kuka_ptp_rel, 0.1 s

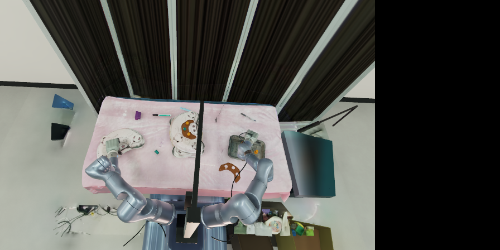R joints 49 -92 36 -53 15 44 -78, 541 -388 48, 17 34 -93, 90 -44 0, 34, tips -21 92 122, -37 124 139, -40 79 98, -50 82 79, -68 78 74. L joints -42 -80 16 -73 27 60 2, 432 471 58, 20 -19 -96, 93 34 13, 69, tips -8 79 130, 5 139 142, 15 78 86, 28 81 72, 46 79 68. Camera -146 24 1382, 51 0 -86, 4 -100 3

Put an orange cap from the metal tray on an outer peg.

R: PTP_REL {A1 0.05, A2 -0.18, A3 -0.01, A4 0.26, A5 -0.06, A6 -0.14, A7 0.02}
R: GRIP(34.3)
L: PTP_REL {A1 -0.09, A2 0.26, A3 0.00, A4 -0.39, A5 -0.06, A6 0.11, A7 0.10}
L: GRIP(49.3)
